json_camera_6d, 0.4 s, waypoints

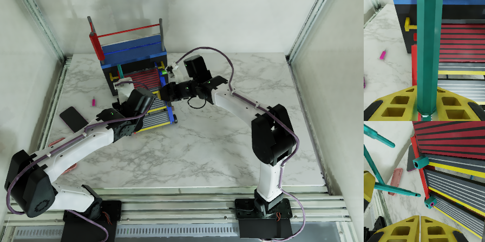R -79 -94 914, -86 14 49, 47 -15 87, 0. L -192 -80 881, -27 -47 84, 95 -26 16, 10. Camera 946, 1 -50 -87
{"right": {"position": [-0.079, -0.094, 0.914], "rotation": [-0.195, -0.979, -0.061, 0.467, -0.147, 0.872], "gripper": 0.000}, "left": {"position": [-0.192, -0.080, 0.881], "rotation": [-0.140, -0.847, -0.513, 0.953, -0.256, 0.163], "gripper": 0.010}}

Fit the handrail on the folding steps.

{"right": {"position": [-0.094, -0.153, 0.955], "rotation": [0.029, -0.988, -0.151, 0.723, -0.083, 0.686], "gripper": 0.000}, "left": {"position": [-0.188, -0.080, 0.884], "rotation": [-0.157, -0.844, -0.514, 0.955, -0.262, 0.140], "gripper": 0.000}}
